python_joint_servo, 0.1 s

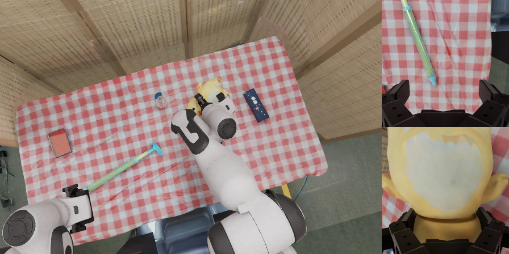R joints 6 20 1 -130 67 181 -37, 611 -253 120, 50 6 -86, -80 -36 -48, 72. L joints 0 -41 0 -152 1 112 46, 335 253 322, 1 0 -100, -100 1 -1, 85. Camera 353 -126 1210, 16 -4 -99, -26 -96 0
right.servo_j([0.105, 0.352, 0.023, -2.270, 1.167, 3.157, -0.646])
right.gripper.move(0.072)
left.servo_j([-0.006, -0.707, 0.008, -2.655, 0.009, 1.958, 0.795])
left.gripper.move(0.085)

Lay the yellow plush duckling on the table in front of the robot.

right.servo_j([0.447, 0.236, -0.280, -2.457, 0.803, 3.103, -0.200])
right.gripper.move(0.033)
